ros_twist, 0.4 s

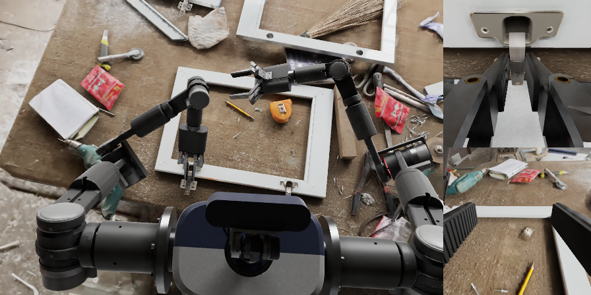R 534 53 191, -2 92 -39, 100 -1 -7, 73. L 266 175 38, -61 7 -79, -10 -100 -1, 16. Camera -41 46 1296, 31 2 -95, 6 -100 0

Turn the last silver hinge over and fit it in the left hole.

right_twist: {linear: {x: 0.000, y: 0.000, z: 0.000}, angular: {x: 0.00, y: 0.00, z: 0.00}}
right_gripper: {position: 0.075}
left_twist: {linear: {x: 0.000, y: 0.000, z: -0.008}, angular: {x: 0.00, y: 0.00, z: 0.00}}
left_gripper: {position: 0.000}
